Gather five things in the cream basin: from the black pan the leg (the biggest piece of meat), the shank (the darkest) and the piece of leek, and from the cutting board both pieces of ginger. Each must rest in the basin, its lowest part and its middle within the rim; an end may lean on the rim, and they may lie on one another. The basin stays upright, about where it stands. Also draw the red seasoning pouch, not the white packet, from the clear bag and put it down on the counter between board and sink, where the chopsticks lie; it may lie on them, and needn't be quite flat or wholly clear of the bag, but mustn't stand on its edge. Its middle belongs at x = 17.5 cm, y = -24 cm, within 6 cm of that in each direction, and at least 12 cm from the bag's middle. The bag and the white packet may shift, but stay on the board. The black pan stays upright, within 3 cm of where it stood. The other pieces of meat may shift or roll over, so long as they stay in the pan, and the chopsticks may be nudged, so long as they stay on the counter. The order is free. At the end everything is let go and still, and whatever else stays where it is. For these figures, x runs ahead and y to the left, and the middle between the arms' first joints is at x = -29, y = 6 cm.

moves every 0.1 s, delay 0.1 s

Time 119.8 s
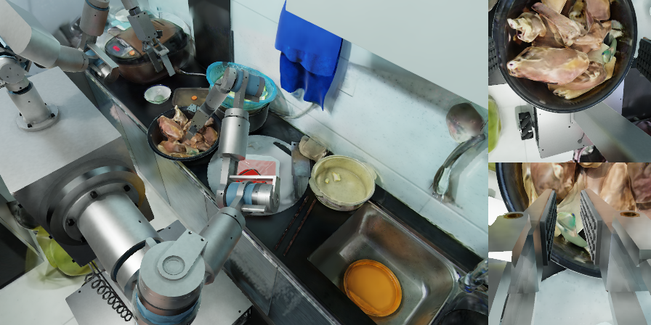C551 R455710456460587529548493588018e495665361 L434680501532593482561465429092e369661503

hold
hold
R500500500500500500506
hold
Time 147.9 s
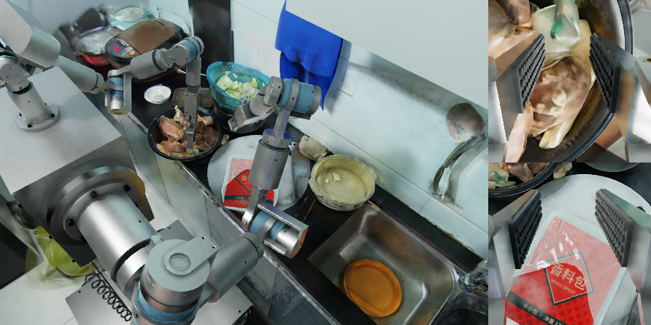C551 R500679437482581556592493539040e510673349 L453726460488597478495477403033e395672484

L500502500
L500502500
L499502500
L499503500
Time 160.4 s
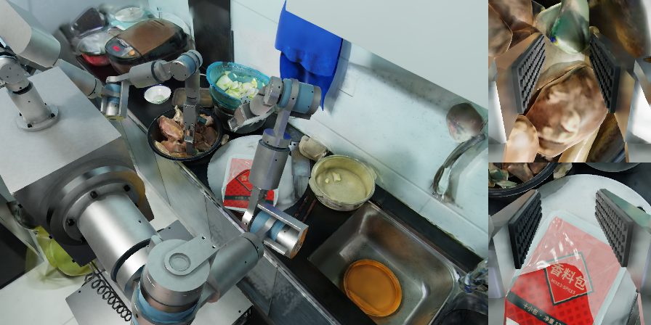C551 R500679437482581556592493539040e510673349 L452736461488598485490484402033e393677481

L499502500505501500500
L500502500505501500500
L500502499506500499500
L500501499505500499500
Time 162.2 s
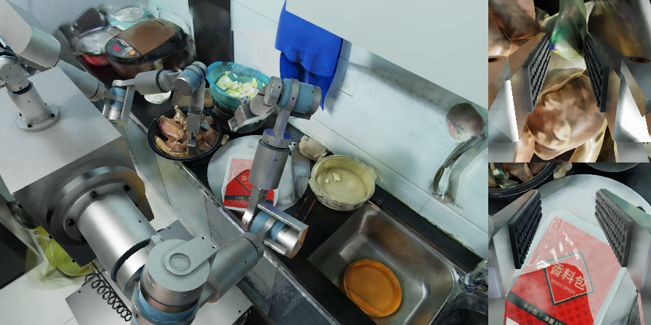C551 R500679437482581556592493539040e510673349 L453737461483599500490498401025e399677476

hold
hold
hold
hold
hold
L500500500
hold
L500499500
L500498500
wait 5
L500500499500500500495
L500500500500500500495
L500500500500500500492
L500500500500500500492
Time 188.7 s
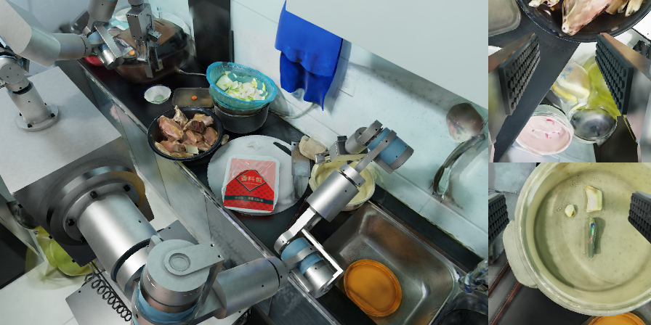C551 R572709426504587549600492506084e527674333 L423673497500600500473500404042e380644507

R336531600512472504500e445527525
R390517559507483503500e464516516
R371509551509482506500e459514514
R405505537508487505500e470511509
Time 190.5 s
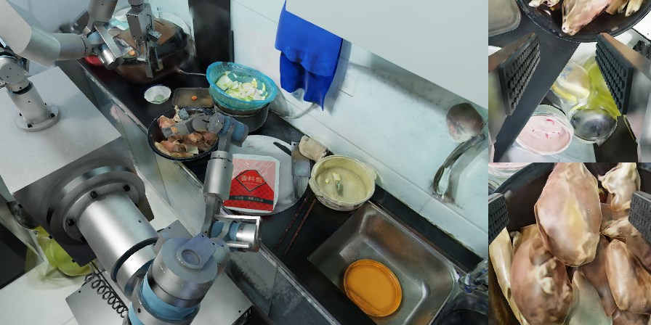C551 R437716476450561561578500563084e484687347 L423673497500600500473500404042e380644507

R496508504500501499500e512497502
R497510506
R495511506
R494511506
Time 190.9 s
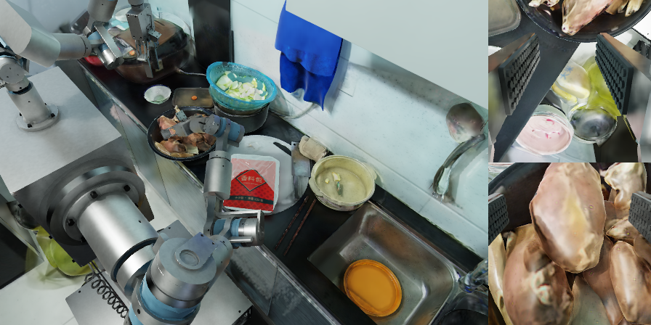C551 R435721478451562561578499562084e486686348 L423673497500600500473500404042e380644507

R494511506499501500500
R494511507e503494506
R495509505e506495505
R497508505
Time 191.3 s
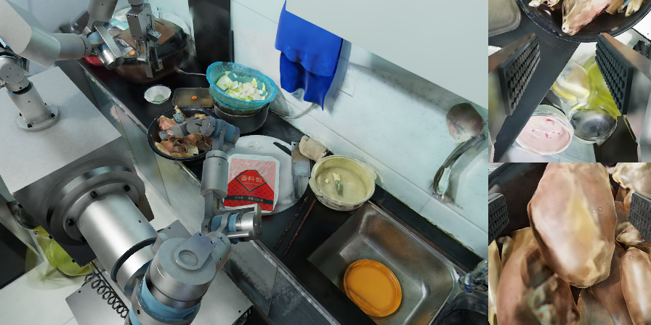C551 R432725480452562561578500562084e485685349 L423673497500600500473500404042e380644507

R497511505
R495512505
R496508504
R498503501500500499474
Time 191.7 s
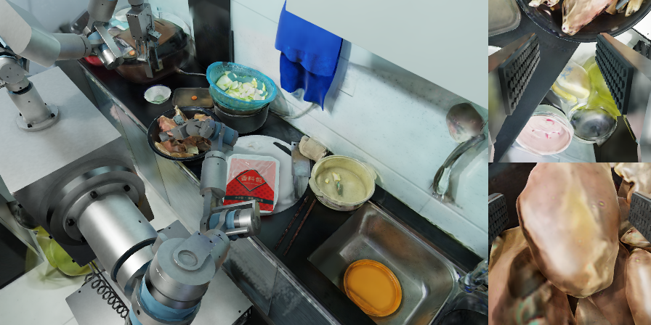C551 R431729483452563561579500562084e484684350 L423673497500600500473500404042e380644507

R500501500500500499474e505498501
R500500500500500500482e505498501
R500500500500500500492
R500500500500500500493
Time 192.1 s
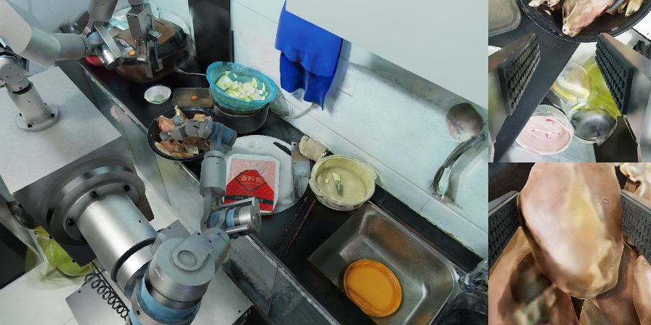C551 R430730483452563561578499562065e485683351 L423673497500600500473500404042e380644507

R500500500500500500493
R500491500
R500481500
R505471491
R510465482
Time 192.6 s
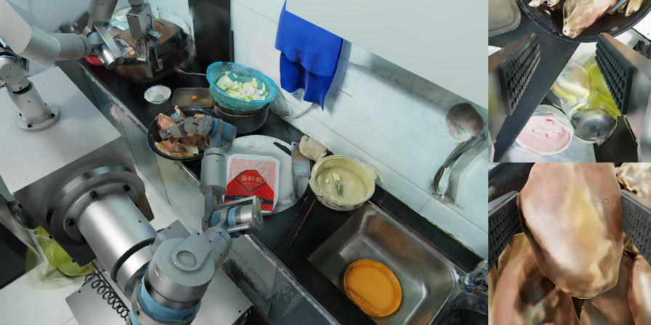C551 R430725482452563561578499562065e487683351 L423673497500600500473500404042e380644507

R517468472
R519471465
R522473464e530506481
R521473463e529504482
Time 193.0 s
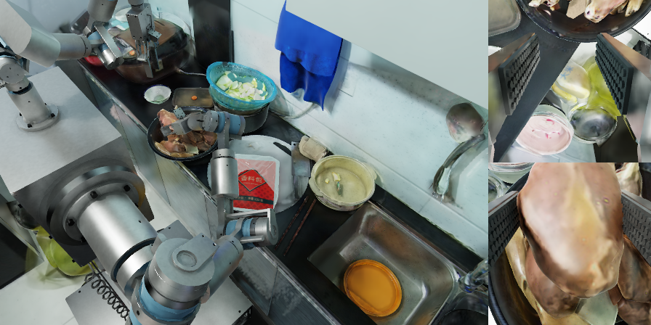C551 R437711469452563561578499562065e496685345 L423673497500600500473500404042e380644507

R520474464
R519475466
R514481474
R510487482
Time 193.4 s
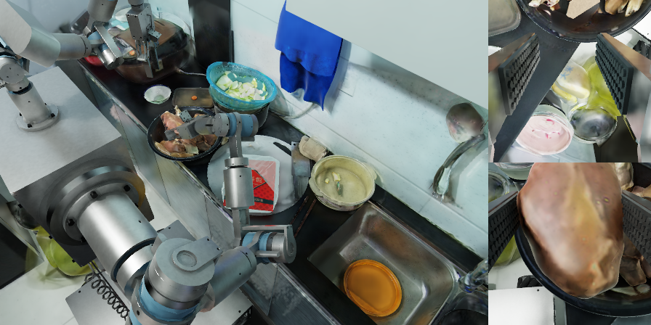C551 R445700455452563561578499562065e506687339 L423673497500600500473500404042e380644507

R505493491
R501498497
hold
hold
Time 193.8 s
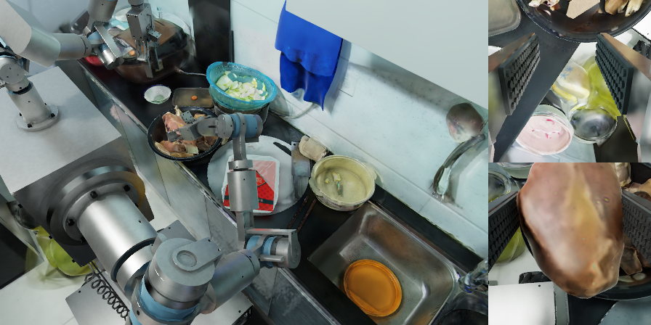C551 R446698451452563561578499562065e509687336 L423673497500600500473500404042e380644507

hold
R521504505499503500490e505499497
R578514513498511498490e517499488
R649526513496521495504e531497475
R605518505497516497500e522498482
R628520489496519497500e526496476
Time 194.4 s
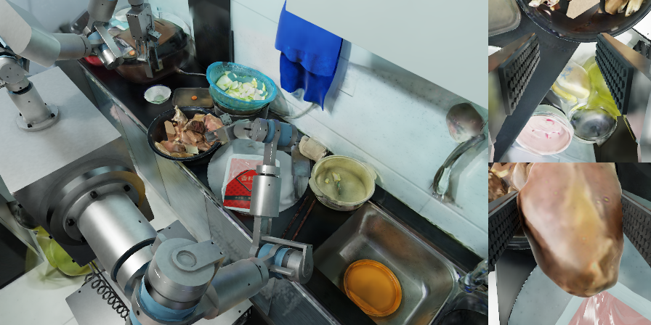C551 R483704455467567566588498547064e516686330 L423673497500600500473500404042e380644507

R696528464494527495500e538492462
R639519469495519496500e527493473
R625514452496518497500e524492473
R658516424495523497500e529489461
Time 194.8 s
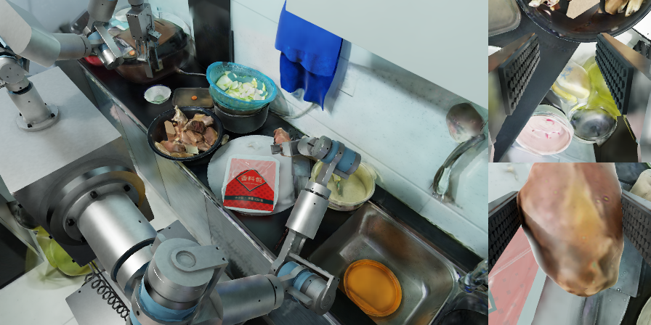C551 R544713444490573568598495520065e527684319 L423673497500600500473500404042e380644507

R606510443496516498500e520491473
R570504453497510498500e513492481
R560504457498509499490e511494483
R534501474499506500490e506496489
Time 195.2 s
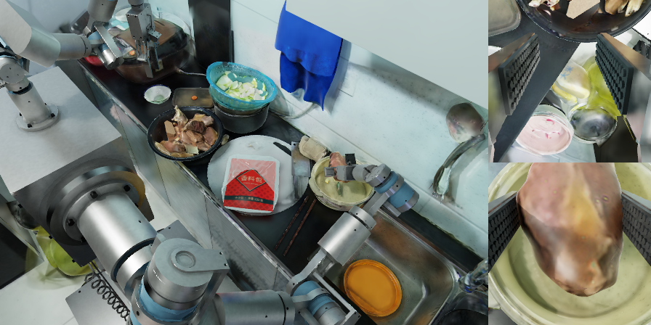C551 R587717420507577564600492498065e535681309 L423673497500600500473500404042e380644507

R505500496500501500504
hold
R500500500500500500490
hold
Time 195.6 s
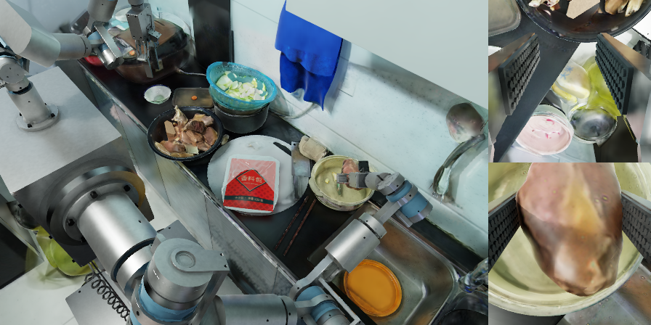C551 R592718416509577563600492495065e536680306 L423673497500600500473500404042e380644507

R500500500500500500504
R500506502
R500511503500500500490
R500513504
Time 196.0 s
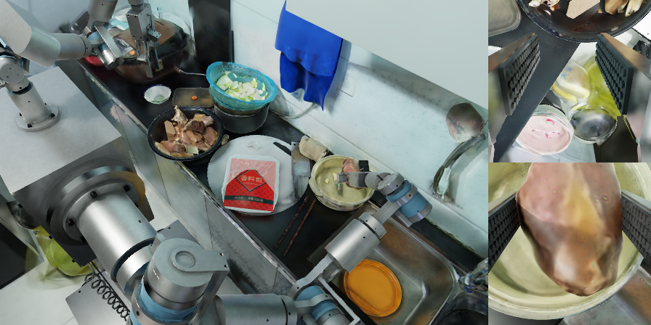C551 R593718417510577564600492495065e536680307 L423673497500600500473500404042e380644507

R500510503500499500504
R500510502
R501512503500500500490
R500514503
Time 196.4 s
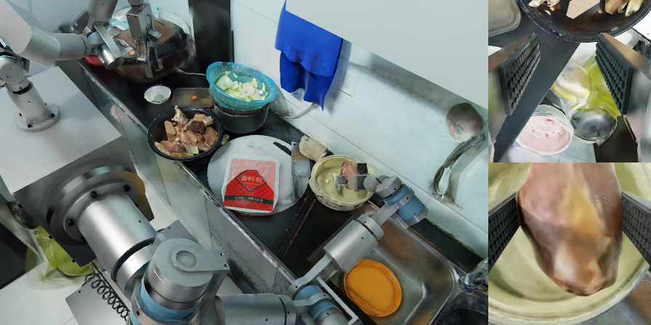C551 R593723418509577564600492495065e535681307 L423673497500600500473500404042e380644507

R499514503500500500504
R500514503
R500514503500500500490
R500511502
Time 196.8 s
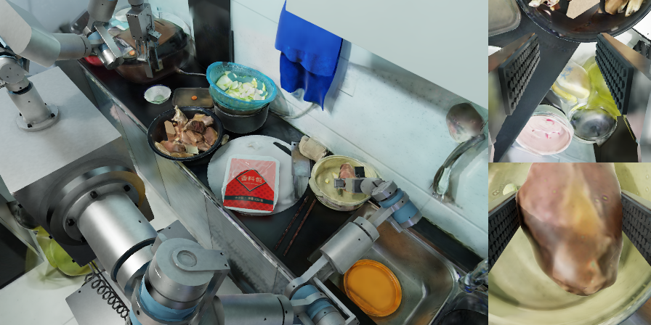C551 R593729419509577564600492495065e533682308 L423673497500600500473500404042e380644507

R500511502
R500513502500500500504
R500513501
R500510501500500500490
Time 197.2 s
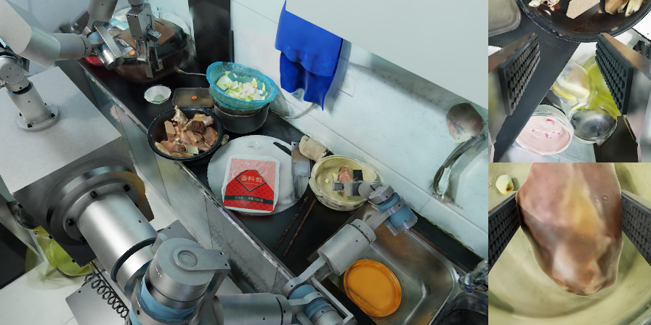C551 R593734420510577564600491495065e532683308 L423673497500600500473500404042e380644507

R500504501500500500514e496502504
R499501500500500500513
R499500500500500500510
hold
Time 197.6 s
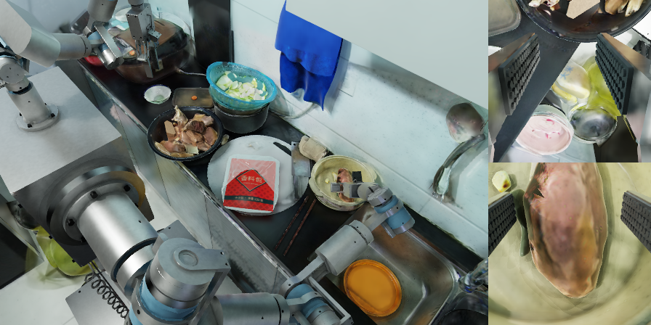C551 R593736420510576564600491495076e531684309 L423673497500600500473500404042e380644507

hold
hold
hold
R500491498
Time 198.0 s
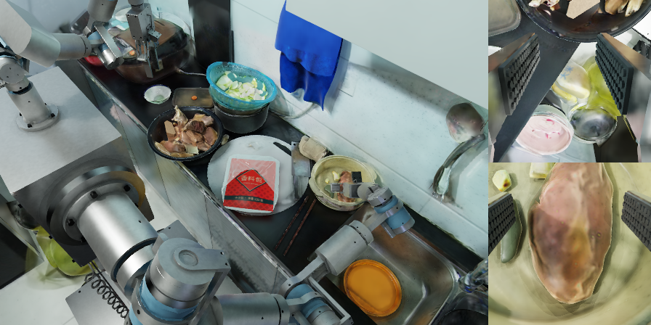C551 R593736420510576564600491495076e531684309 L423673497500600500473500404042e380644507

R499481496
R496467495
R493457494
R487455498
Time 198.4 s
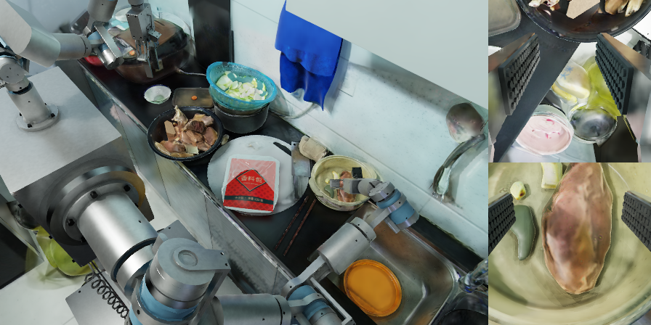C551 R590726419509577564600492496076e532683308 L423673497500600500473500404042e380644507

R482456501
R484467502
R489476502
R494489501
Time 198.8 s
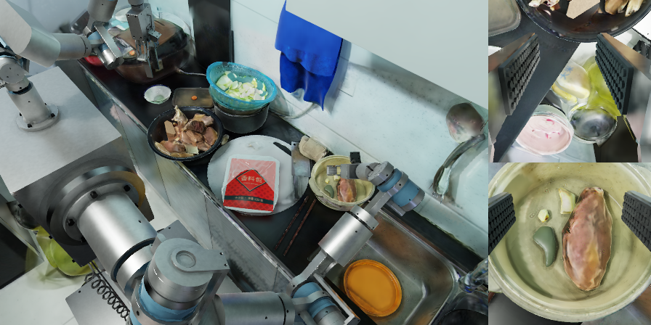C551 R584710418509577564600492496076e535680309 L423673497500600500473500404042e380644507

R499496500
hold
hold
R487505511501497501500e496503505
R453517538504488503500e484511516
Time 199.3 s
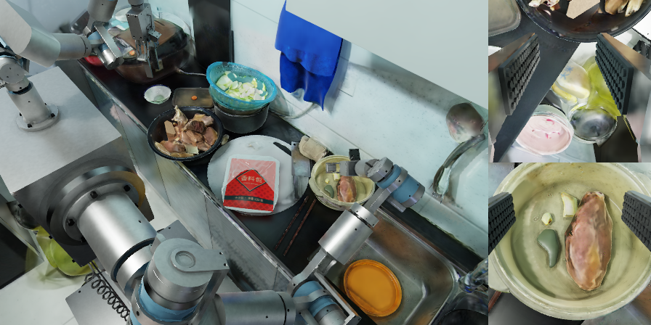C551 R583708420509576564600492496076e533681311 L423673497500600500473500404042e380644507

R408526569509478506500e468519529
R366530588514473510500e452525537
R412517554509484507500e467516522
R399511552511485508500e460515523
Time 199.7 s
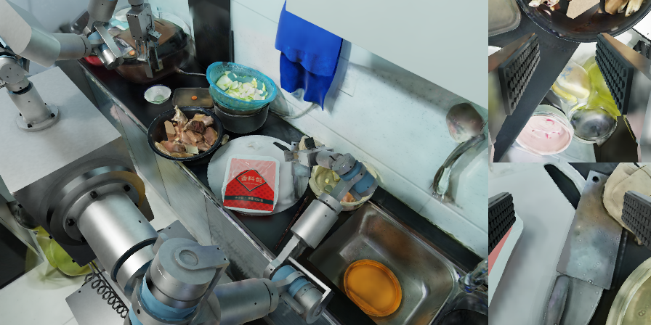C551 R545718446482567572597499525076e521687321 L423673497500600500473500404042e380644507

R351505571518479511500e439519531
R393504545511486509500e456512521
R402493536511489509500e457507518
R378486542516488510500e444507521
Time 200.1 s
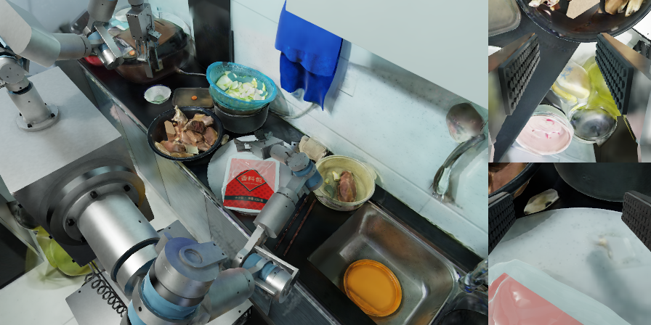C551 R499720468459549577589503546076e502693331 L423673497500600500473500404042e380644507

R379483534513489511500e444505518
R429485519508495507500e466500511
R473493507503498503500e486500504
R495499501
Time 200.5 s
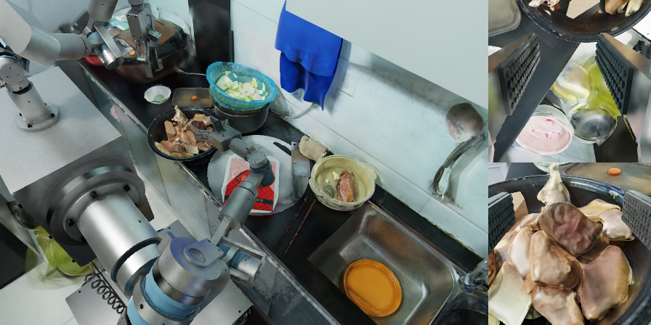C551 R461714479444531577582505557076e485694337 L423673497500600500473500404042e380644507

hold
hold
hold
R498504504499502500505
R496508509498503500505
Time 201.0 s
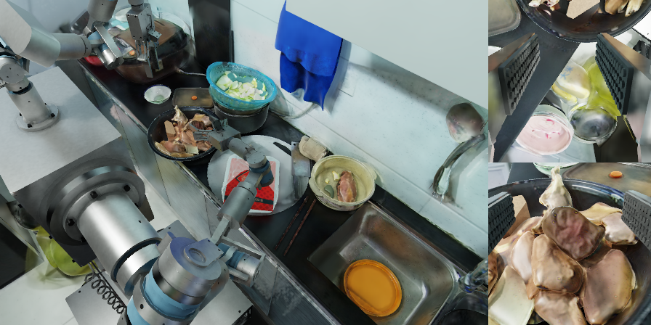C551 R461714479445531577582505557077e484694337 L423673497500600500473500404042e380644507

R494509510498502500500
R495507507498502500500
R495506507e504500500
R495509508499502501500e506499501
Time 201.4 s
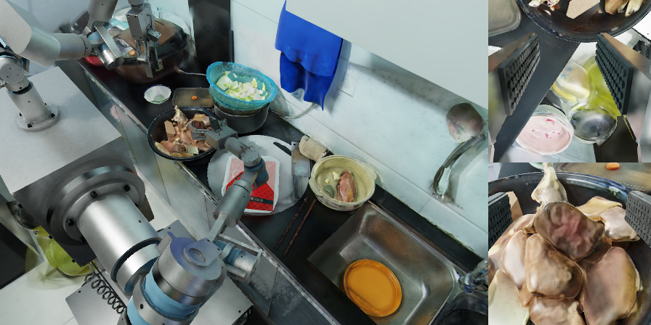C551 R459718483447533578584506554080e482693338 L423673497500600500473500404042e380644507

R496510509498503501500
R495510509498502500500
R494509509498502500500
R495509509
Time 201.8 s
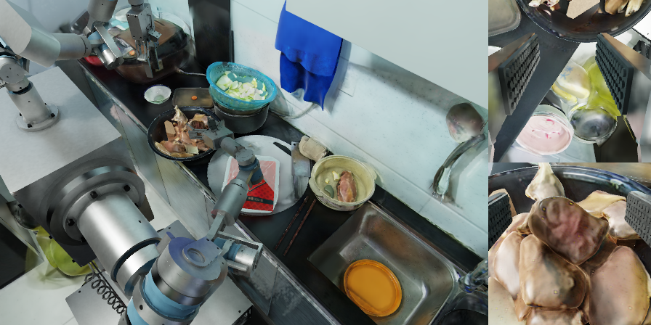C551 R457722487450535579586509551080e483693340 L423673497500600500473500404042e380644507

R495508507499502500500
R496509506e504498503
R495511506e506497504
R497512506
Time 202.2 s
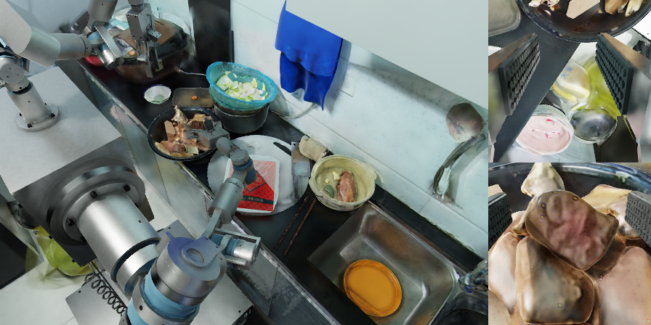C551 R454726489451536580587509549080e482692341 L423673497500600500473500404042e380644507

R498509505
R498504502499500501471
R499500501499500501471
R500500500500500500481
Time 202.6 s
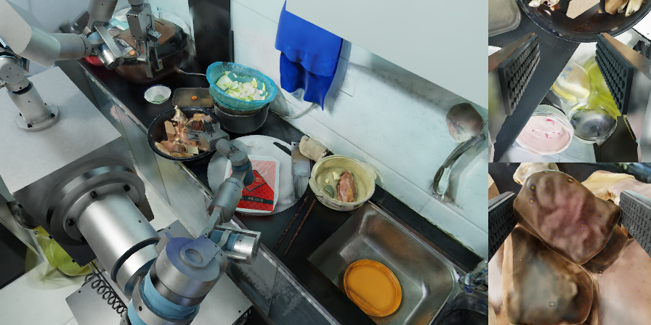C551 R454729491451536579587510549065e482690343 L423673497500600500473500404042e380644507

R500500500500500500494
R500500500500500500495
R501500500500500500495
R500500500500500500495
R500491500500500500505
R500483500
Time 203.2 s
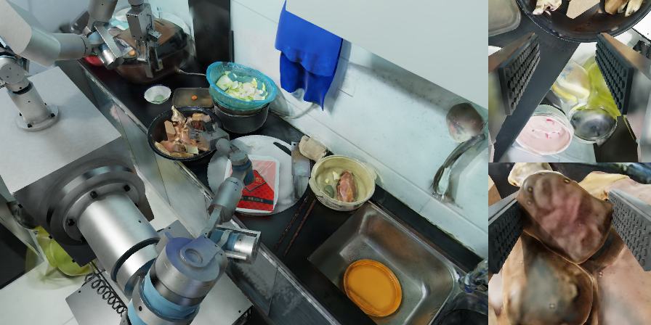C551 R454728491451536579587510549057e483690343 L423673497500600500473500404042e380644507

R500472495498502498500
R501464490495504497500
R502464484493507494500e524504490
R502466480490509492500e525498496
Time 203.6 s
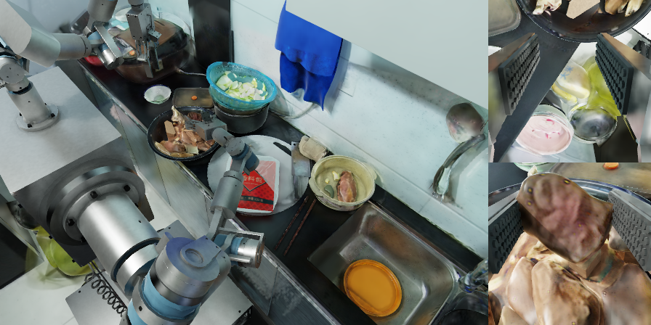C551 R454715488456541580589512543057e486691341 L423673497500600500473500404042e380644507

R503467479490508490500
R504465480490509491500
R502466481490509493500
R501467482491508493500e508475525
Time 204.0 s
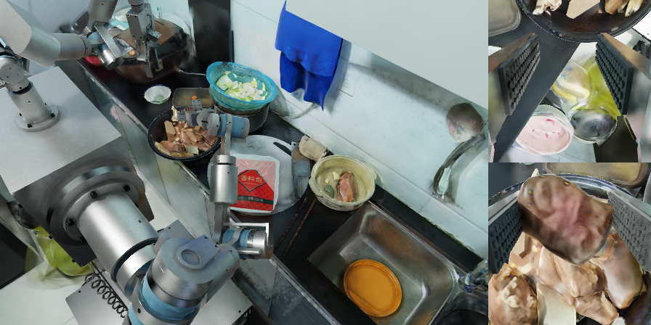C551 R455702479472558576596509528057e492688344 L423673497500600500473500404042e380644507

R500474486493506495500e509477521
R501481490495504496500
R500491495498502498500
R499497499
